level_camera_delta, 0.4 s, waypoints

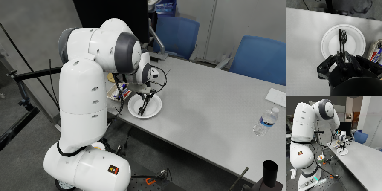R -44 789 743, 1 100 -1, -92 1 40, 30. Camera 866, -6 71 70, 100 8 0

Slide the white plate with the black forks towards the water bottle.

R505492491501501502501
